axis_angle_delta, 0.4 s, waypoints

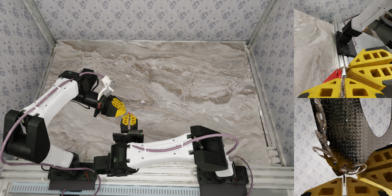R 152 63 237, 99 2 -11, -2 100 7, 3. L 173 87 238, -28 -94 -21, -87 15 47, 1. Camera -163 -17 925, 50 3 -87, 3 -100 -1

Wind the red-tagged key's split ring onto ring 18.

right position: 0.0 0.4 0.0; rotation: 0.95 -0.16 -0.28 0.4; gripper: 0.0
left gripper: 0.0
